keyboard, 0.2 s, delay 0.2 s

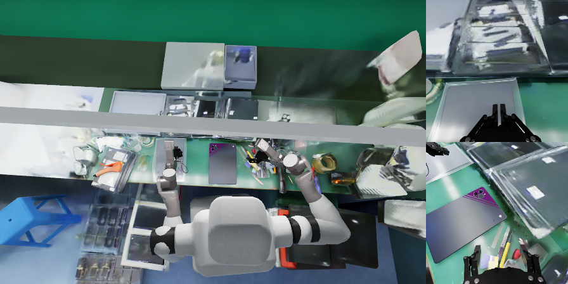R 194 1139 330, -59 70 40, 57 0 82, 70. L -229 1199 379, 0 61 79, 100 0 0, 4. Camera 1258, -1 95 33, 100 2 0

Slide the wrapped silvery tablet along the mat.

R> a1 f1 s1 L> f2 x1
